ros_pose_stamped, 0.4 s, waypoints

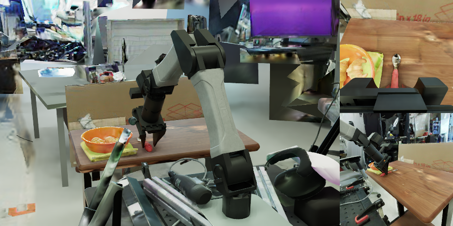R 487 86 18, 57 6 -82, 10 -100 0, 36. Camera -768 369 501, 92 -26 -28, -27 -96 0
pose: {position: {x: 0.4874, y: 0.0857, z: 0.0175}, orientation: {x: -0.952, y: -0.047, z: -0.302, w: 0.015}}
gripper: {position: 0.0360}

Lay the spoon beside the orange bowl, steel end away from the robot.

pose: {position: {x: 0.4710, y: 0.0846, z: 0.0650}, orientation: {x: -0.952, y: -0.047, z: -0.301, w: 0.015}}
gripper: {position: 0.0382}
